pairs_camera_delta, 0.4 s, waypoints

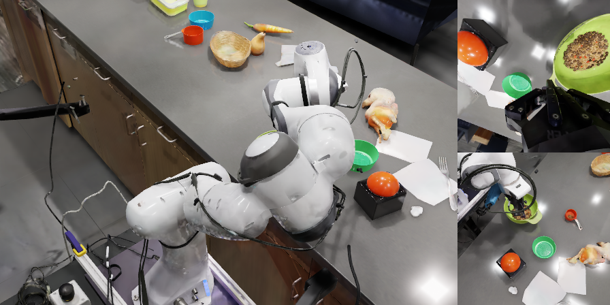R 267 -43 1503, 21 62 75, -90 -18 40, 1. Camera 1138, 0 -74 -68

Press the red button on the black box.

position x=+135 y=+65 z=-81 rotation rx=-6.0 ry=-5.1 rz=+8.9 grip=-1
